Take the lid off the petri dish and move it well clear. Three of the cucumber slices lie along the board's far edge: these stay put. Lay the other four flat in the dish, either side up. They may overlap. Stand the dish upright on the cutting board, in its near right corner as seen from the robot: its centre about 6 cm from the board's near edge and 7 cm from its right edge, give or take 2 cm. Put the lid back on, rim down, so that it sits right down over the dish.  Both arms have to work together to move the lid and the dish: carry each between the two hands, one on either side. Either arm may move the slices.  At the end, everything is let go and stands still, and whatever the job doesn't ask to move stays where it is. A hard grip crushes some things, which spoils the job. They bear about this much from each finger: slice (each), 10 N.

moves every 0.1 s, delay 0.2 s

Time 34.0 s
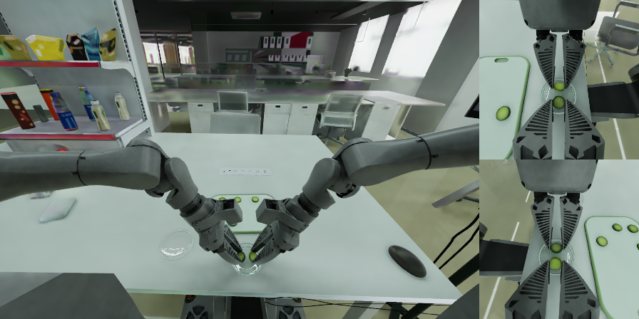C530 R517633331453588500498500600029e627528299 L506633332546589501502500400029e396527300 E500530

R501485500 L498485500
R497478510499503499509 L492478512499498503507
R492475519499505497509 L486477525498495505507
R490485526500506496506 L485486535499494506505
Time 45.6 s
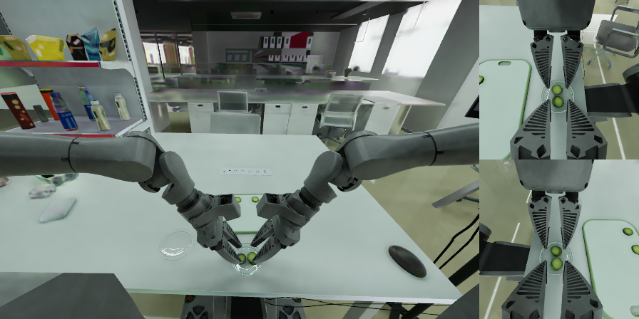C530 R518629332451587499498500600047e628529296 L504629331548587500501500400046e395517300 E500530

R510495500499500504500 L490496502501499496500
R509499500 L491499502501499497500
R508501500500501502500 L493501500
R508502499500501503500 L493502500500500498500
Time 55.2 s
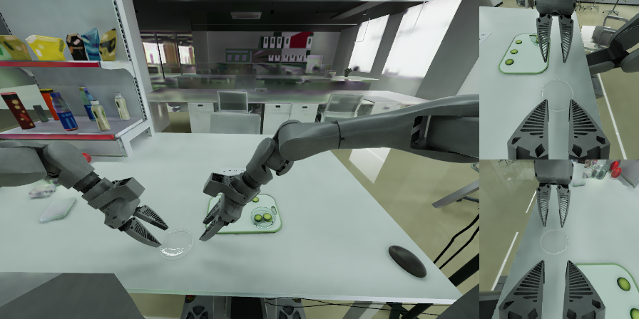C530 R475624347443582500498499600054e600535321 L442626344557582499502498400053e385508275 E500530

R491499497 L492495504
R492499497 L493496502
R492499498 L493497502
R493499498 L494497502
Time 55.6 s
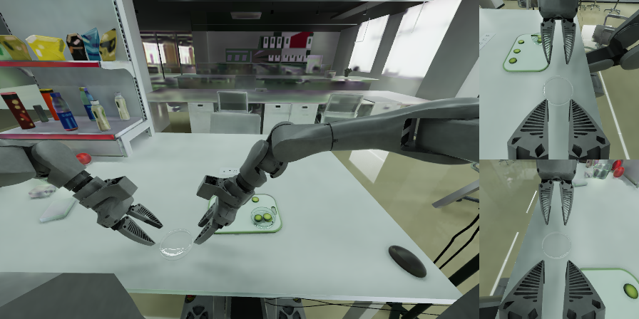C530 R472624345443582499498500600054e597537322 L438624344557582501502500400053e385507274 E500530

R493499498 L494498500
R495498499 L496497501
R497498500 L498496504
R499498500 L500497503
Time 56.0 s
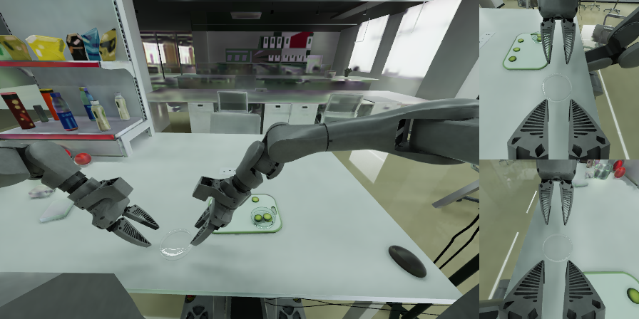C530 R469624344443582499498500600054e595537323 L436624343557582501502500400053e385507273 E500530

L500498502
R499498500 L500499502
L501499502
L501499502
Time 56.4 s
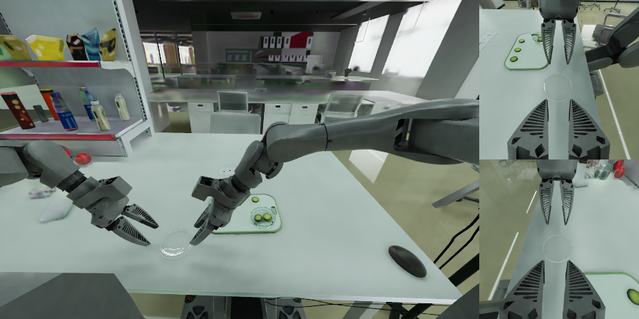C530 R469624344443582499498500600054e594537323 L435624344557582501502500400053e385506273 E500530

L501498502
L501499502
hold
hold
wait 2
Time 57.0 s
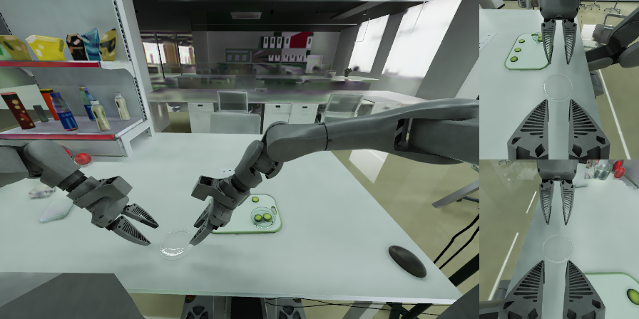C530 R469624344443582499499500600054e594537323 L435624344557582501502500400053e385506273 E500530

R500505501 L500504501
R500510502 L500509501
R499519504 L501519500
R498526504 L502525500
R496525502 L504527495
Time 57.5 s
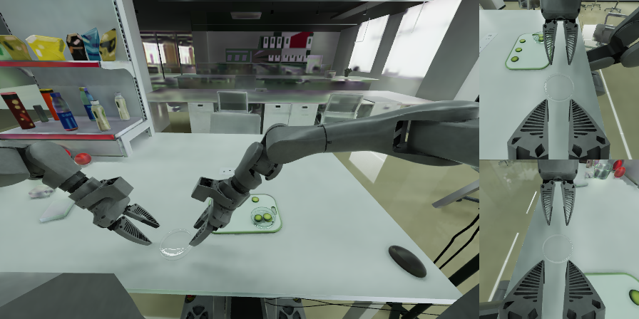C530 R469626344443582499499500600054e594539323 L436625345557582502502501400053e386506276 E500530

R495521501 L505525494
R495514501 L505515496
R495509501 L505509496
R496505501 L505503498
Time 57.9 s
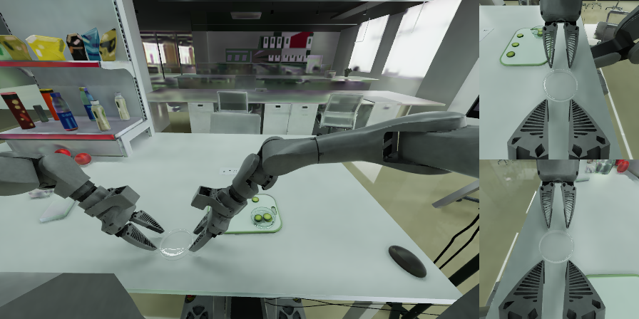C530 R467634345443582499499500600054e592543323 L437634346557582502502501400053e387506283 E500530

R497503502 L505501499
R497500502 L504500499
R496498501 L506498499e497504495
R495495500 L507496499e497504493
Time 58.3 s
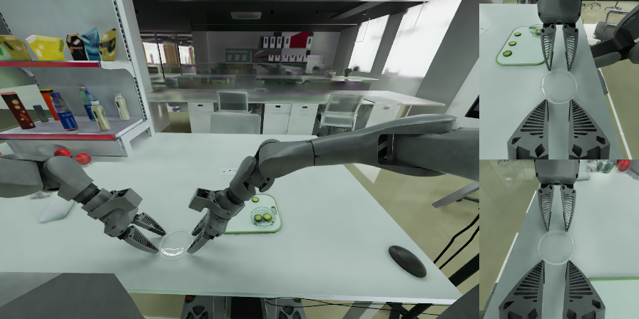C530 R465635345443582499499500600054e590544323 L439635345557582501502500400053e388507283 E500530

R494492499e498502500 L509494498
R493486499e499500501 L508488499
R493481498 L507482499
R496470499 L510472500
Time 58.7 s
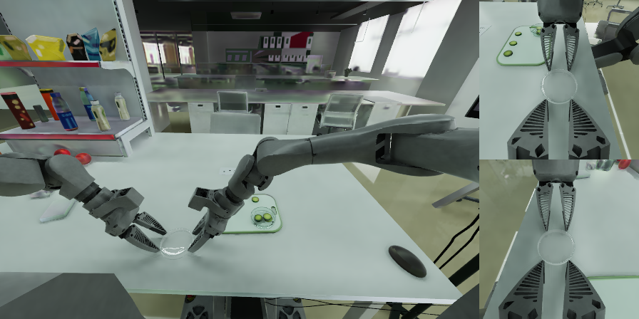C530 R466634345445583500499500600054e589544323 L439634345556583502503500400054e387507281 E500530

R499460502 L513462502
R511468508 L525470508
R522480512 L537483512
R524488511 L538491510
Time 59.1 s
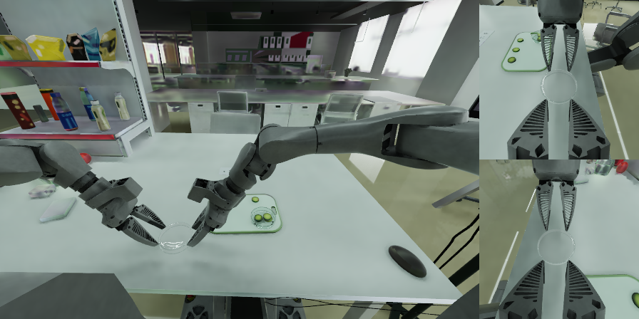C530 R468626345445583499499500600054e591540324 L441625345555583501503500400054e386505276 E500530

R525491509 L539496508
R527493510500499503500e527500486 L541499509
R528495510500499503500e526501485 L542501508
R513495504500499503500 L527501502
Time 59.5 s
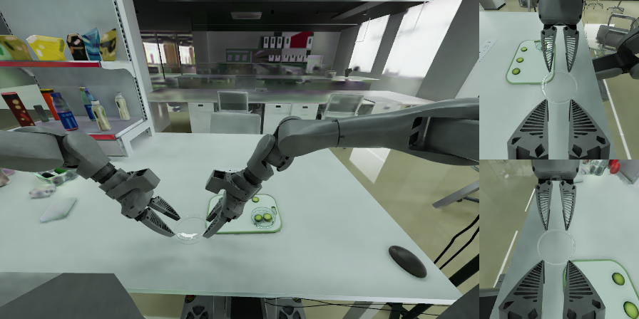C530 R480623351445584500500500600054e601537320 L454621351556583502503501400054e388501282 E500530

R513495503 L528501502
R521495507 L536499507
R528495510 L543499508
R514494504 L528500503
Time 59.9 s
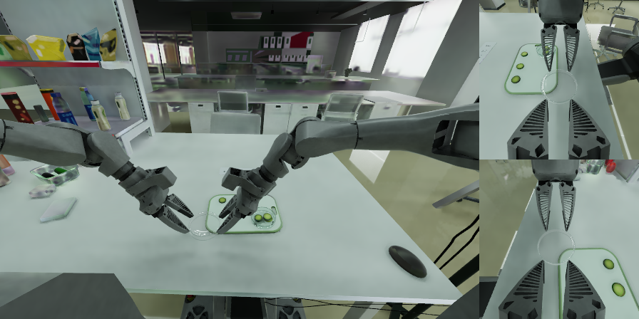C530 R489623354445583500500500600055e608537316 L463622354555583502503501400054e392498290 E500530

R514494505 L528500503
R521495508 L536498507
R528495511 L543498509
R515495505 L529499504e510503514
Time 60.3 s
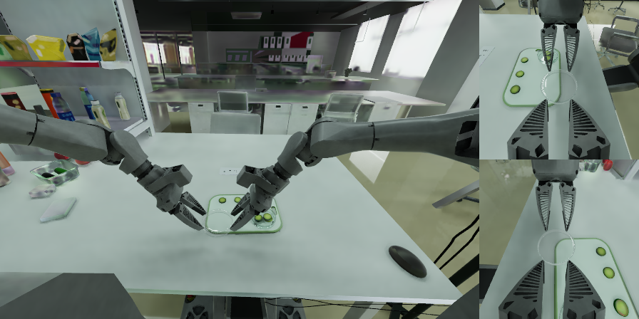C530 R501624358445583500500500600055e615536311 L475623358555583502503501400054e398496298 E500530

R515494505e508504491 L529499504e510505514
R521494507500498502500e510504488 L535499507
R527496509 L541500508
R513496505 L528500504
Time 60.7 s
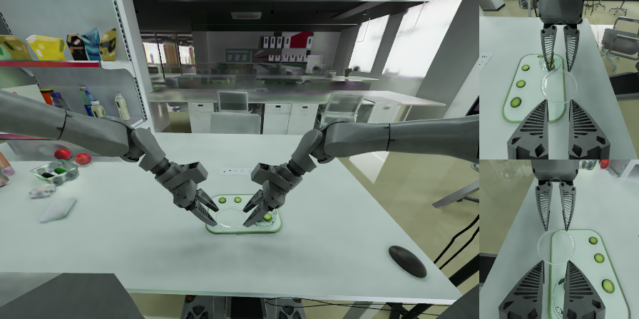C530 R512624362445583500500500600055e620535307 L486623362556583502503501400054e404496305 E500530

R514496504 L528499504
R521497507500498502500 L536498507
R527497509 L542498508
R515496505 L530498504
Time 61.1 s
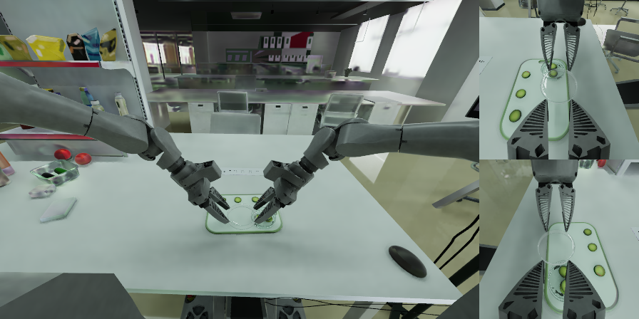C530 R522624365445583500500500600055e623536303 L496624366555583502503500400054e410496311 E500530

R512496504 L527497503e510507509
R512496504501498502500 L527496504e511507509
R512496503 L527498503
R508496502 L523498502
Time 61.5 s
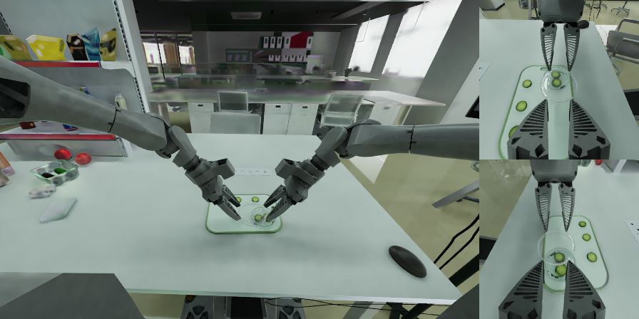C530 R532624369445583500501500600055e625536300 L506624369555583502503501400054e417498316 E500530

R505496502 L520497501
R503496501 L518497500
R499497499 L515496499
R499497498 L514496498
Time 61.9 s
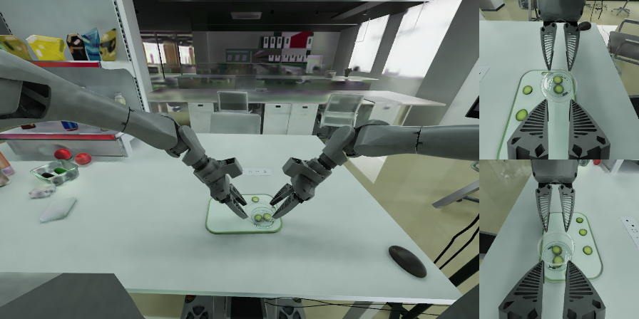C530 R537624371444583500501500600055e626536298 L511624371555583502503501400054e421499319 E500530

R499497499 L514496499
R500497499 L515496499
R500497499 L515496499
R500497499 L515495499
